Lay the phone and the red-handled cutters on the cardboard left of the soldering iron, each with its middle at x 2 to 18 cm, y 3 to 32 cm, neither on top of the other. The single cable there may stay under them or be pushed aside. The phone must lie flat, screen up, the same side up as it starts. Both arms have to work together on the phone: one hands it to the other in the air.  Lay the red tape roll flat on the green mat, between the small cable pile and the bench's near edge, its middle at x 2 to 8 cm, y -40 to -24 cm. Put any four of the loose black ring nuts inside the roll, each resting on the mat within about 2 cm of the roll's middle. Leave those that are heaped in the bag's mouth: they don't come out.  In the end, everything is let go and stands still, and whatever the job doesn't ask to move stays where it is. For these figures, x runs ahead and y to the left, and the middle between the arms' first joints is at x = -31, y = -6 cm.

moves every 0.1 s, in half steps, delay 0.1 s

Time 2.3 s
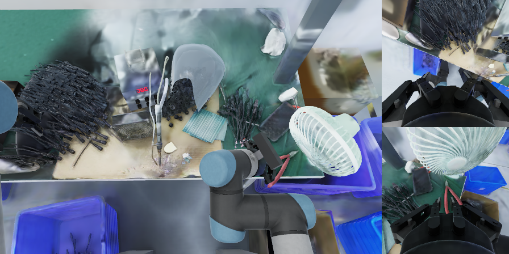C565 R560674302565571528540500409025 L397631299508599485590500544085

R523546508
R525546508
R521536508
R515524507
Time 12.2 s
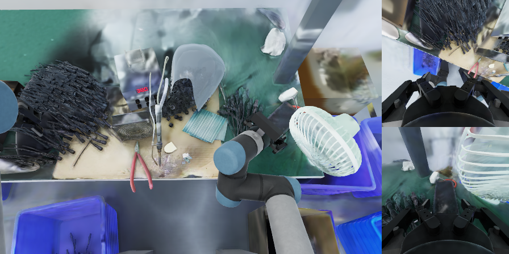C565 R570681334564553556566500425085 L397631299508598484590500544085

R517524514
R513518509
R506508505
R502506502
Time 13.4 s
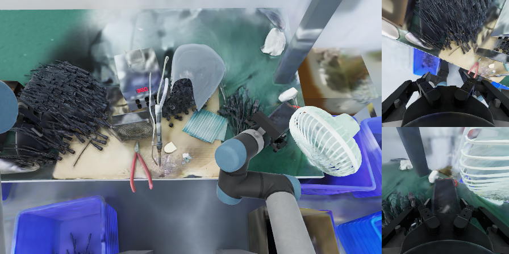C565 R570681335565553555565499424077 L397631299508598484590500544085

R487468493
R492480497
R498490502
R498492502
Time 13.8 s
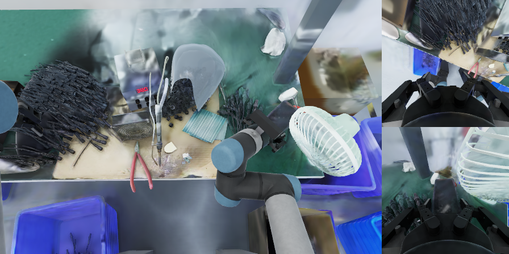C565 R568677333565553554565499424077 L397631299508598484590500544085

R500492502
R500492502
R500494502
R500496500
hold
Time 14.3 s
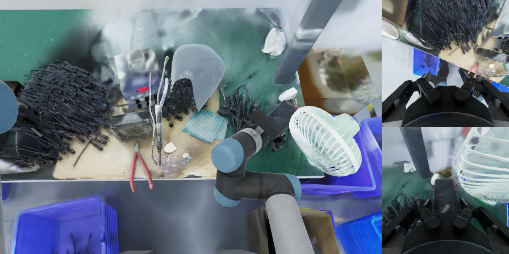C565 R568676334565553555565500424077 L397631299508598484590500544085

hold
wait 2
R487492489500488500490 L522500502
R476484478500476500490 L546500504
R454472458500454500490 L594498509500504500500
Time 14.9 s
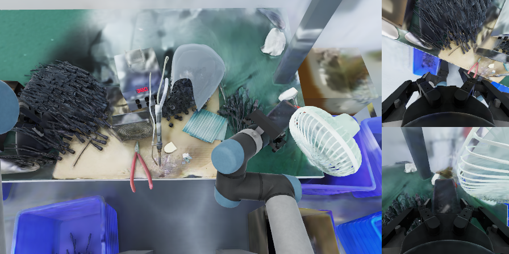C565 R567675333562553557568500426077 L399631299508598484590500544085

R443464444500440500490 L625498512
R435460438500434500490 L651496514500506500500
R437462440500436500490 L658496513500506500500
R433464446500440500490 L661496513500506500500
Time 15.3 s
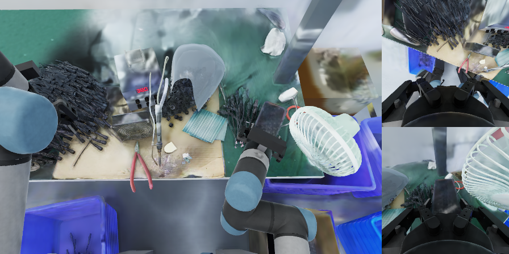C565 R555668322534553578591500459077 L424631302507598484591500541085

R428462449500442500490 L663496513500506500500
R407456459498440500490 L661498517
R393450466498436500490 L661498519502506500500
R377442483500440500490 L660504525
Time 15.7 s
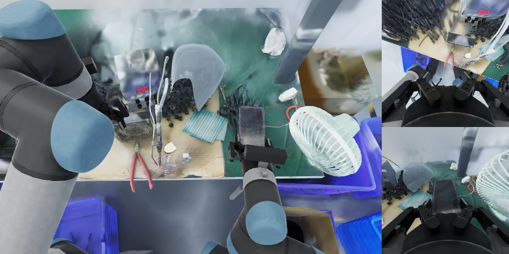C565 R539659314503553585600500497077 L453631304506598484592501538085

R374440494500448500490 L660508531500504500500
R385450503500460500490 L657516541
R401458505498466500490 L654522549500502500500
R431474506500476500490 L643530556
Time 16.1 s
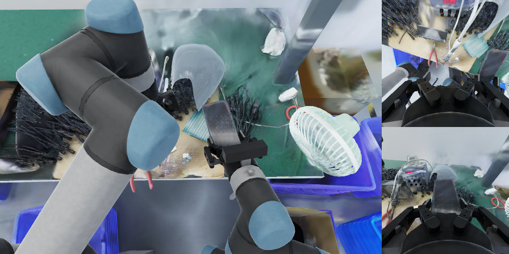C565 R520650313481553583597500523077 L478633310506598483593501537085

R449480505498482500490 L637534561
R478494502498492500490 L613532555
R490498501 L598526547
R500504502 L565518530
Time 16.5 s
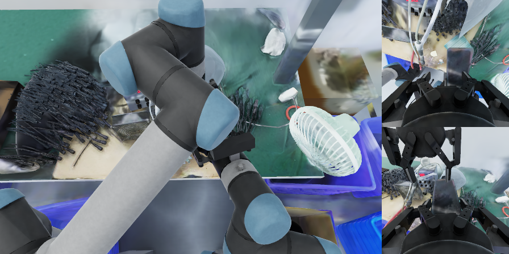C565 R512647314473553580595500532077 L501638320506599484593501536085

L548512523
L523506508
L512500503
hold
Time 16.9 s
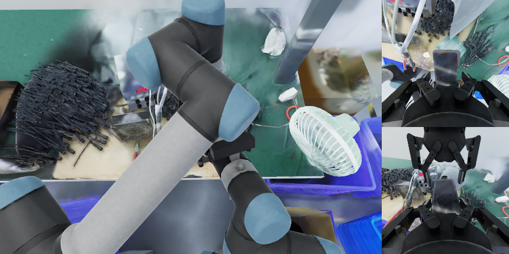C565 R512647314473553580595500532077 L508641324505599484593501536085

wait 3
L502516498
L500532498500502498500
L500544498
L500540498
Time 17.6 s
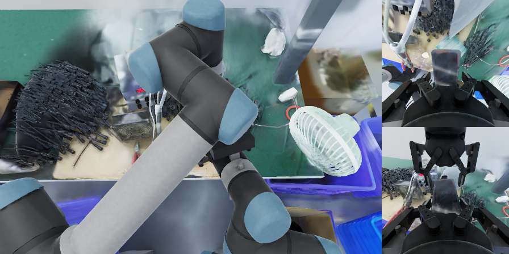C565 R512647314473553580595500532077 L509644324506598484593500536085

L498532500
L498526500
L498512500
L498504498
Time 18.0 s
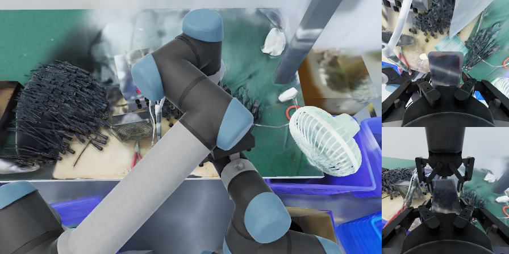C565 R512647314473553580595500532077 L509650324506598484594500535085

L498496498500500500482
L498496498500500500482
L498496498500500500484
L500498498500500500490
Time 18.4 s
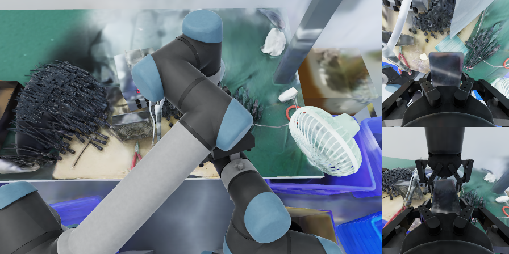C565 R512647314473553580595500532077 L509650324506598484594500535077

L500498500500500500490
L500498500500500500490
R498500500500500502514
R498500500500500502508
R498500500500500500508
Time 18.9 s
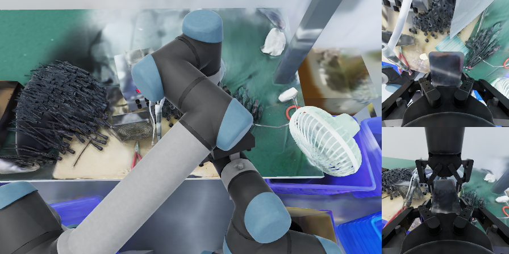C565 R512647314473553580595500532084 L508650324506598484594500535077

hold
R507500485498500500500
R513500469494500499500
R523498442490500497500
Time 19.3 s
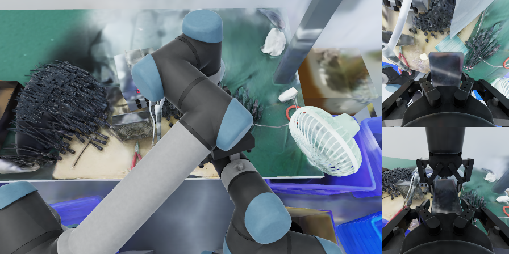C565 R513647312472554579595501532085 L508650324506598484594500535077

R529496428486500495500
R535494423487502493500 L490480495500496500490
R537496429485502493500 L483460490500492500490
R566510478477512492500 L453438467500474500490
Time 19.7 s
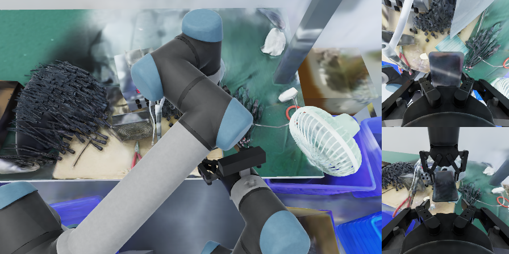C565 R518647299475563574595500532085 L507647323506598484593500537077

R596522521467524491500 L429430447500458500490
R606534574457530490460 L399452418500440500490
R596538591453530492460 L390478403500432500490
R574538615450524493460 L374504404500428500490
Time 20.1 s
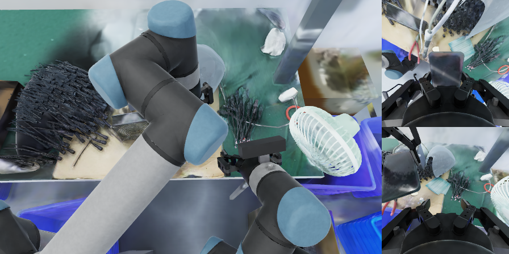C565 R533651305487577562598501519075 L495639313510598486580500560077

R563536622448524495460 L367504413500428500490
R550534629446520497476 L355512440500432500490
R548534629444520497485 L349516458500436500490
R561536622446520497500 L347530482502442500490
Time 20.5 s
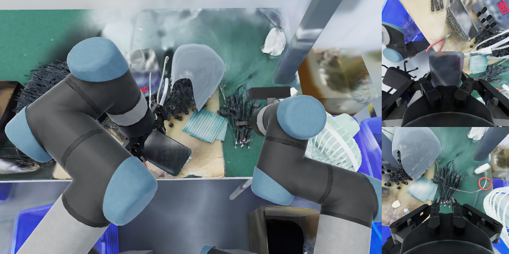C565 R545658330497595531600502503028 L468640298516598492543500590077

R576534614448522497500 L350540488500446500490
R602534586458526500500 L361562499500454500490
R621532563466526501500 L373578502500460500490
R640530529478526502500 L393598508500470498490
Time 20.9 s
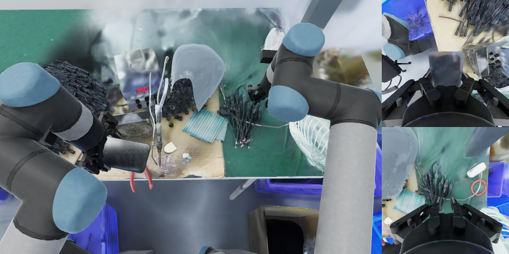C565 R558663346499600506599501490028 L445648297517598497517500599077

R645526514482526502500 L405608511500478498490
R647524498488526503500 L416614514500484498490
R643524497488526501500 L420614515500486500490
R618536489488526503500 L439600510500488500490
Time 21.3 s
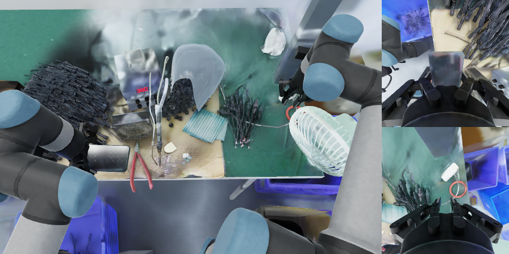C565 R583668349498600495597501474028 L429667299519598499503500600077

R594546483486530503500 L453588508500492500490
R554546479488526503500 L474568502
R532540481492520501500 L484558501
R511524487496510502500 L494540497
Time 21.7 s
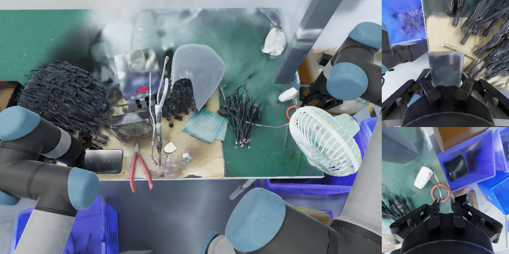C565 R598674347495599489591500459028 L421681301519598501499500600077

R507514493 L496530500
R502502496 L496516498498500500514
R502502498 L498508500498500500508
R502502498 L498504498500500500508
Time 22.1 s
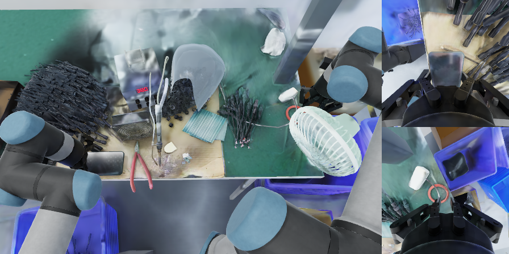C565 R599677346494599488590500456028 L421686301519598500499500600081

hold
L498504498
hold
hold
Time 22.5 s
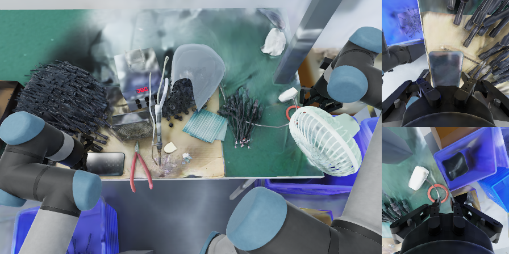C565 R599677346494599488590500456028 L421686301519598501499500600085

R502522498 L498482500
R504544496 L498462500
R504548496 L492420497500502500500
R502534496 L486394495500506500500
R500514498500500500495 L473376489500514500500
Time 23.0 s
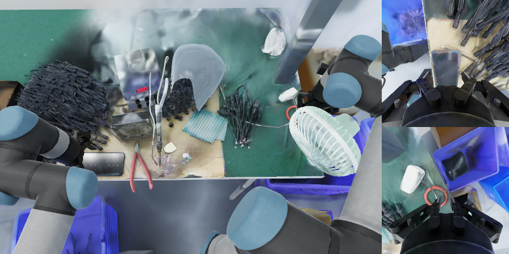C565 R600683345494599487590500456028 L420677300519598500499500600085

R500506500500500500495 L463380485500520502500
R500498500500498500491 L461398484500522502500
R502498502500498500495 L465412487500518502500
R500498502500500500478 L475440492500512500500
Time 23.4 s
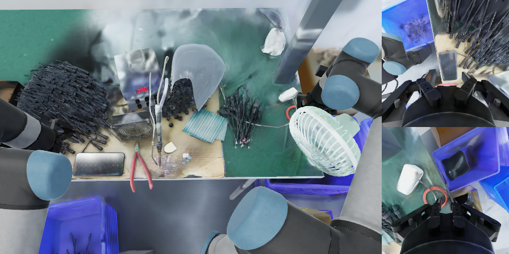C565 R600685345493599487590500456020 L414657298518598498511500599085

R500498502500500500482 L483456492500508500500
R496482502500500500483 L492482497
R494464503500498500491 L496492500
R491456505502500498491
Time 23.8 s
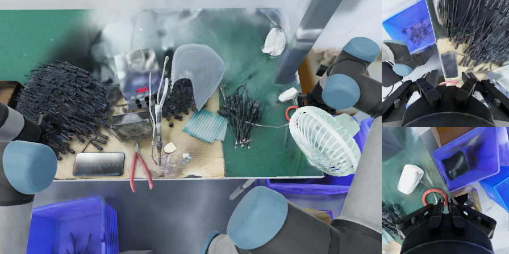C565 R600683345493599487590500456009 L411650297518598497516500599085

R489460505502500498491
R492476503
R496486504
R498496502
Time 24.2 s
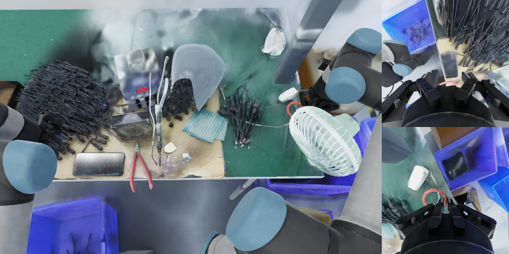C565 R599678345494599487590500456009 L411650297518598497516500599085

R498496502
R498496502
R498496502
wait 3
R479486508502490500491
R460472516504480498491
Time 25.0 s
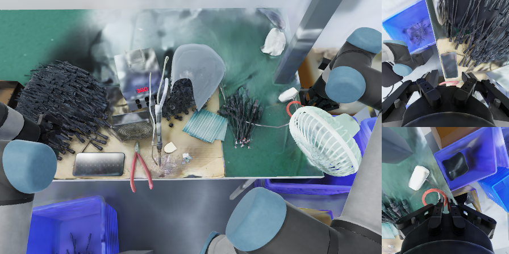C565 R598677346494599488590500456009 L411650297518598497516500599085

R412466516504470498491
R378470511504468498491
R349480502502468500491
R348488498502470500491
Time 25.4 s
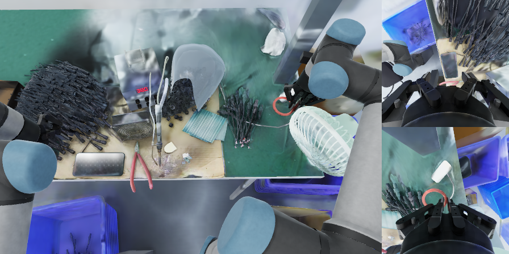C565 R582672348497599489596500472009 L411650297518598497516500599085

R350496474500470500491
R355500456500470500491
R390508413498474500491
R422516384498480500491
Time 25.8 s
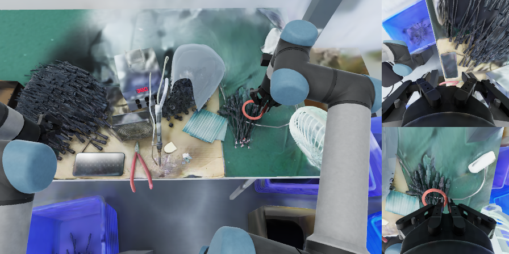C565 R556671344499599489600500491009 L411650297518598497516500599085

R465520354496486500491
R486522350496490500491
R503526364496492500491
R505530378
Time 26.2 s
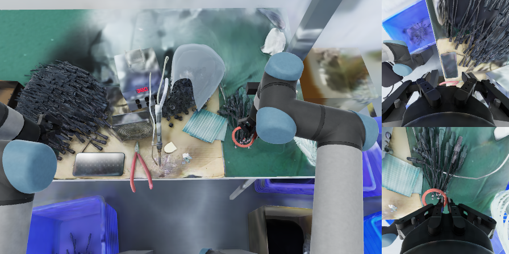C565 R549675316500599486600500500009 L411650297518598497516500599085

R506540418
R507546446
R506540480
R505530488
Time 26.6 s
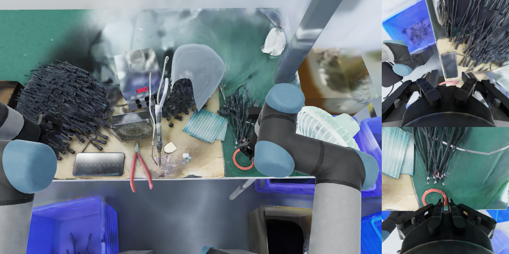C565 R550681305500599486600500501009 L411650297518598497516500599085

R502516496500500500516
R502510496500500500516
R502502498500500500516
R502502498500500500506
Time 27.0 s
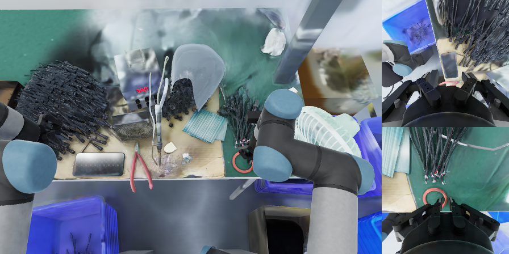C565 R550684304500599486600500501022 L411650297518598497516500599085

hold
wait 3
R498480498
R498460498
R477450526524494504500
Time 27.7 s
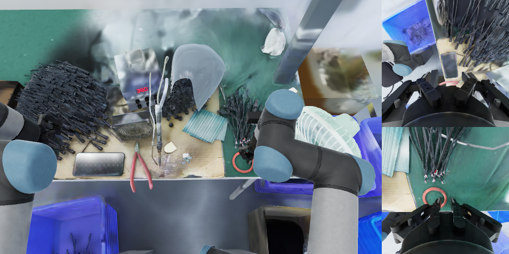C565 R550682304500599486600500501025 L411650297518598497516500599085

R457458554545490508500
R438476579567486510500
R434488584571484511500
R434496584569484510500
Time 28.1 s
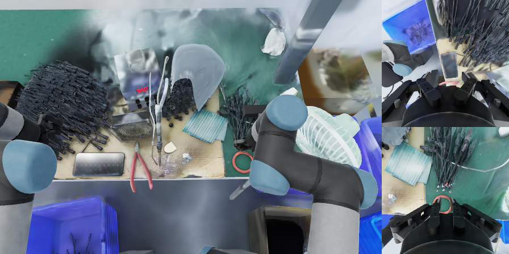C565 R543676314496599515600503508025 L411650297518598497516500599085

R436496580565484510500
R443496573559486510500
R446498567558486507500
R448498563552488507500
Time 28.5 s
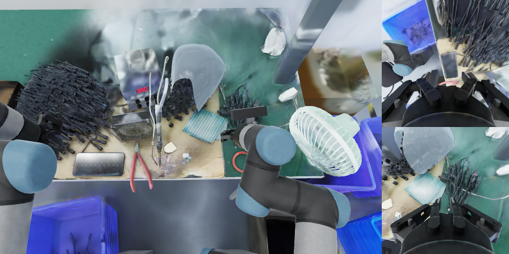C565 R533675328488584552598503518025 L411650297518598497516500599085

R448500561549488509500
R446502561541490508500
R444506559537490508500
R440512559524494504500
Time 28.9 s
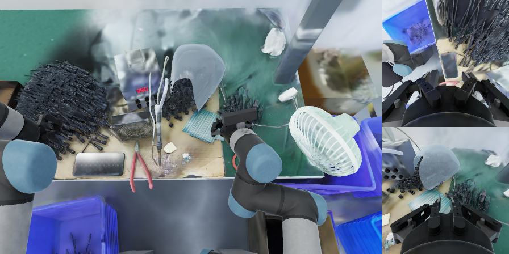C565 R524675340480564574597501525025 L411650297518598497516500599085

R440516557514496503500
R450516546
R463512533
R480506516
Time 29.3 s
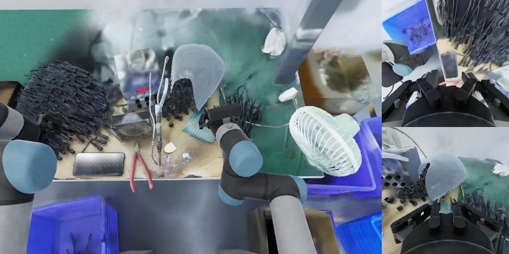C565 R515677349478557579596500527025 L411650297518598497516500599085

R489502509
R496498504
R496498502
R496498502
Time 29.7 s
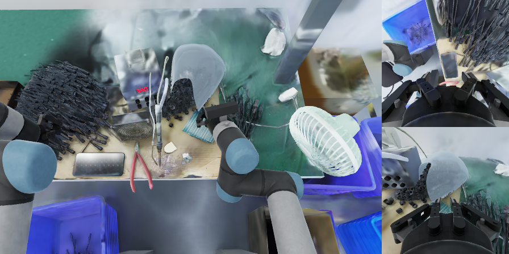C565 R514677350478557579596500527025 L411650297518598497516500599085

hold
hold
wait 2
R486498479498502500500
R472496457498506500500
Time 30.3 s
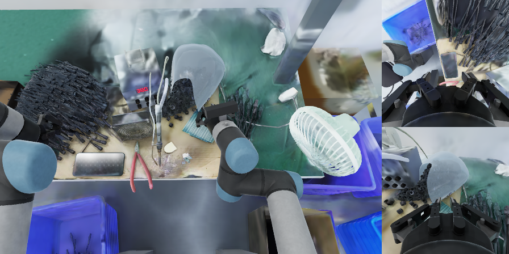C565 R513677350478557579596500527025 L411650297518598497516500599085

R442490414500510500500
R424488388500514500500
R409496421500510500500
R410506476500508500500
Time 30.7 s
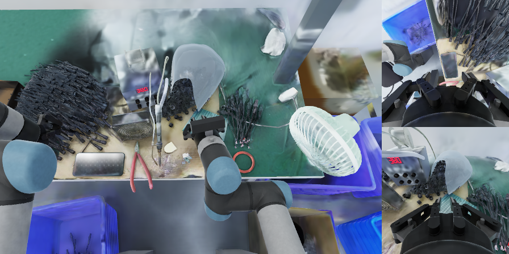C565 R502675336482558580598500521025 L411650297518598497516500599085

R430514522
R451510526
R482504518
R493500507
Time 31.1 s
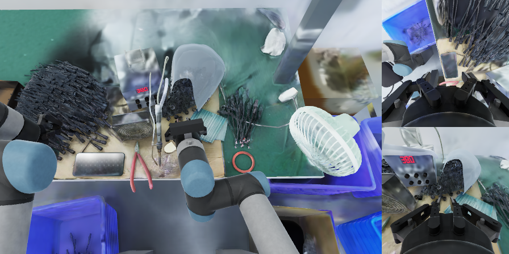C565 R491677337484558580598500519025 L411650297518598497516500599085

hold
hold
R499510510
R496522518
R495530528
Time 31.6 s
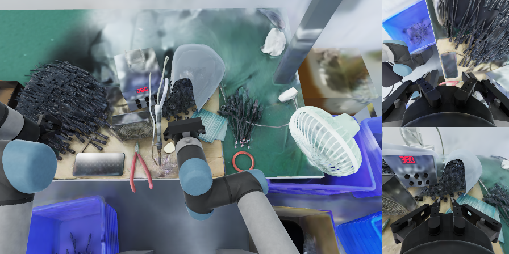C565 R490678338484558580598500519025 L411650297518598497516500599085

R495526528
R496516526
R498508520
R499502512500500500475
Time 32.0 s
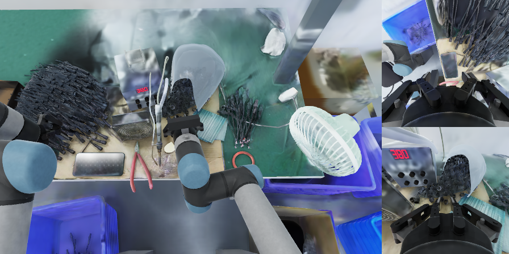C565 R489682343484558580598500519025 L411650297518598497516500599085

R501502506500500500475
R502502502500500500476
R502502502500500500487
R503488490500500500487
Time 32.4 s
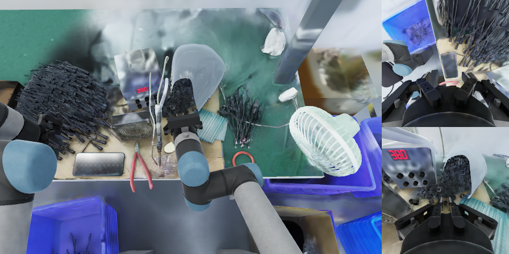C565 R489682344484558580598500519013 L411650297518598497516500599085

R506474480500500500487
R506464474
R506470476
R503482486
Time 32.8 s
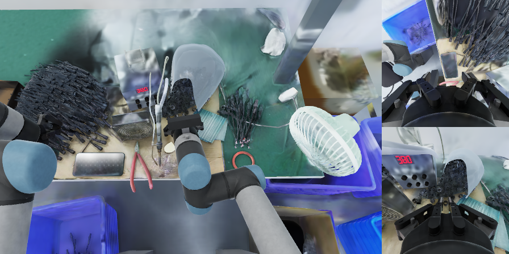C565 R490678341484558580598500519013 L411650297518598497516500599085

R501492492
R500498498
hold
R518496482
R533492467
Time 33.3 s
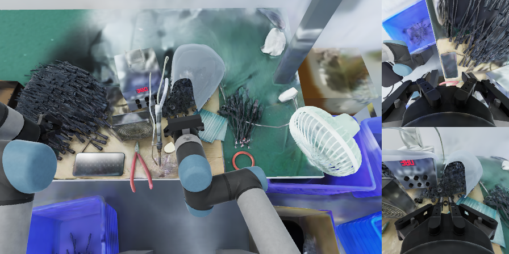C565 R490677339484558580598500519013 L411650297518598497516500599085

R574490439500508500490
R601490425500516500490
R634492416500530500490
R644494419500538500490
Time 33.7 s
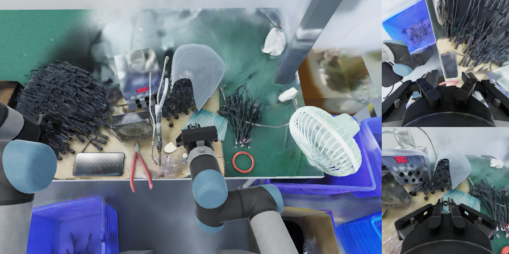C565 R503675329489558581599500513013 L411650297518598497516500599085

R648498421500544500490
R648500423500544500490
R629508434500538500490
R614514440500534500490
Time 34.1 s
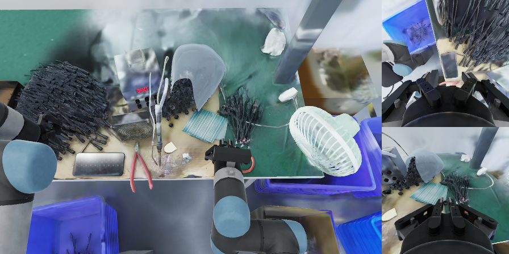C565 R529674315510557581599500487013 L411650297518598497516500599085

R572532461500520500490
R547544474500510500490
R517544490
R509532493
